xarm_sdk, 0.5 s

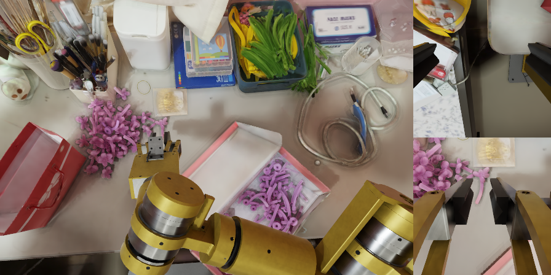R 532 5 97, 61 2 -79, 4 -100 0, 20. L 339 482 150, -3 0 -100, -3 -100 0, 91. Camera 332 -49 774, 28 -8 -96, -6 -100 6
right.set_servo_cartesian([532.4, 5.0, 97.1, 179.8, -37.4, 2.1])
right.set_gripper_position(182)
left.set_servo_cartesian([339.4, 482.1, 150.5, 180.0, 1.9, -2.0])
left.set_gripper_position(850)

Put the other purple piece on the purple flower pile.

right.set_servo_cartesian([554.1, 3.0, 60.6, 179.8, -37.3, 1.9])
right.set_gripper_position(189)
left.set_servo_cartesian([339.3, 482.0, 150.4, 180.0, 1.9, -2.0])
